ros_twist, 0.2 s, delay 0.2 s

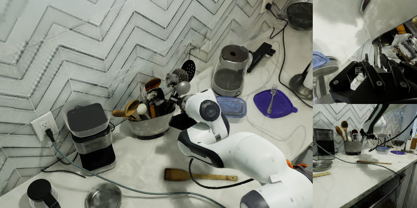R 761 -133 181, 71 -19 -68, 57 72 39, 36. Camera 29 422 1229, 56 -33 -76, -51 -86 0

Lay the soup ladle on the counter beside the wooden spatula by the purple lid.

twist: {linear: {x: 0.003, y: 0.000, z: -0.003}, angular: {x: 0.00, y: 0.00, z: 0.00}}
gripper: {position: 0.000}
